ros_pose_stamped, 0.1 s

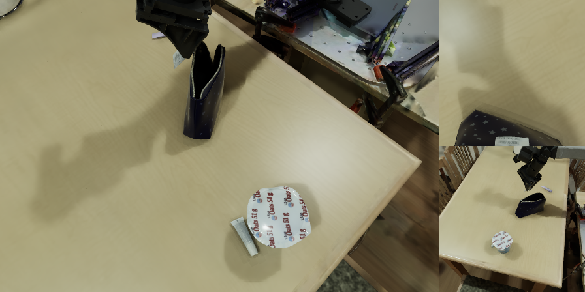R 461 9 182, 37 -21 -90, -52 -85 -2, 31. Camera 656 320 542, -28 -34 -90, -75 66 -2
pose: {position: {x: 0.4608, y: 0.0094, z: 0.1816}, orientation: {x: 0.939, y: -0.266, z: 0.213, w: 0.050}}
gripper: {position: 0.0306}

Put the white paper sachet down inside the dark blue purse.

pose: {position: {x: 0.4180, y: 0.0298, z: 0.1995}, orientation: {x: 0.909, y: -0.371, z: 0.184, w: 0.052}}
gripper: {position: 0.0239}
